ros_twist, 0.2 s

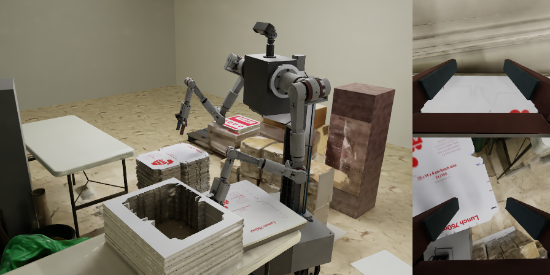R 391 -406 194, 27 -2 -96, -2 -100 1, 78. L 475 374 45, 38 8 -92, 21 -98 0, 78. Camera 973 1746 973, -31 -89 -34, -94 33 0

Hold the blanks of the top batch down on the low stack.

right_twist: {linear: {x: 0.000, y: 0.000, z: 0.000}, angular: {x: 0.00, y: 0.00, z: 0.00}}
right_gripper: {position: 0.078}
left_twist: {linear: {x: -0.025, y: -0.006, z: -0.038}, angular: {x: 0.00, y: 0.00, z: 0.00}}
left_gripper: {position: 0.078}
